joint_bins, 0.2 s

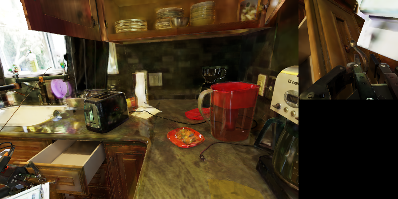R joints -19 -51 136 -145 -8 145 19, 67 322 91, 76 -22 -61, -65 -34 -69, 18. Camera 214 -393 606, 51 81 -29, 83 -55 -6

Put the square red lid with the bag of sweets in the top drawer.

138 143 117 125 126 111 126 55
